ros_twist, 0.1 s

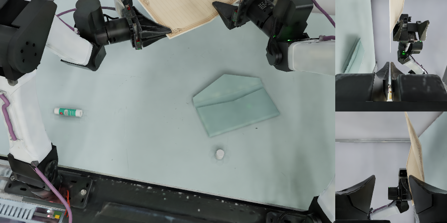R 484 -26 247, 76 66 0, 0 0 -100, 70. L 400 98 175, 48 -88 -1, 1 0 100, 1. Camera -126 -5 689, 49 9 -87, 18 -98 0

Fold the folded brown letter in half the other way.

right_twist: {linear: {x: -0.027, y: 0.025, z: -0.103}, angular: {x: 0.00, y: 0.03, z: -0.03}}
right_gripper: {position: 0.070}
left_twist: {linear: {x: 0.000, y: 0.000, z: 0.000}, angular: {x: 0.00, y: 0.00, z: 0.00}}
left_gripper: {position: 0.000}
